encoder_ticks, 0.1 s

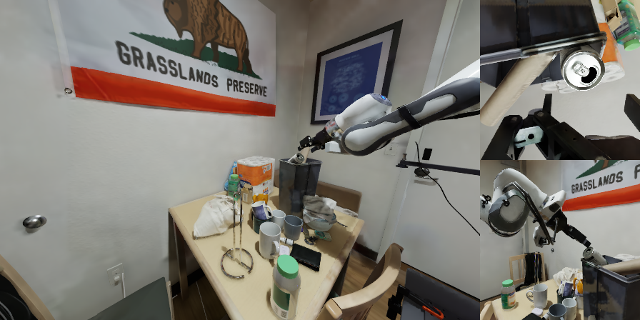R joints -24 -15 9 -138 -9 177 20, 618 -147 434, 77 -23 -59, 38 92 13, 78. Camera 259 574 533, 77 -60 -21, -62 -79 1
1776,1880,2155,480,1942,4062,2280,78

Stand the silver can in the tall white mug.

1740,1936,2188,516,1910,4059,2313,78
